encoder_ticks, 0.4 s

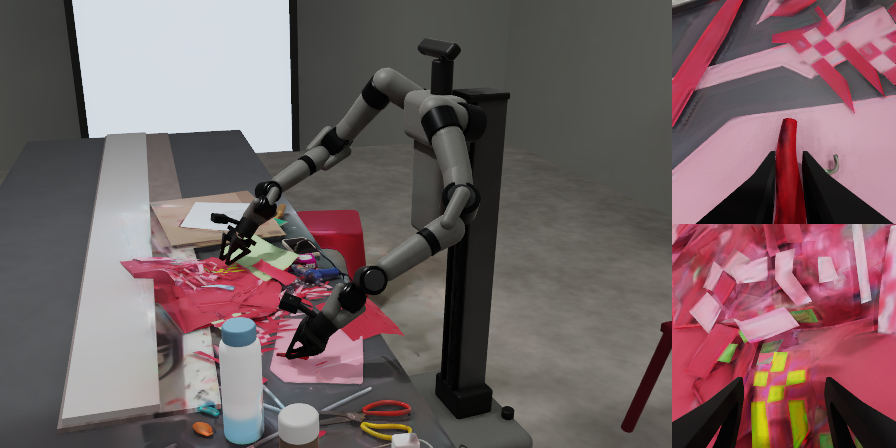R joints -29 31 -41 -76 61 28 15, 574 -176 45, 63 16 -76, 14 -99 -9, 51. L joints -16 48 -19 -71 28 15 -34, 537 369 26, 60 -35 -71, -50 -87 1, 17. Camera 913 1701 841, -32 -88 -34, -94 34 0
1719,2402,1585,1188,2747,2372,2221,51,1866,2591,1834,1238,2370,2216,1656,17

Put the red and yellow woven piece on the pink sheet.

1721,2384,1589,1216,2730,2366,2207,52,1883,2693,1824,1124,2454,2249,1682,28
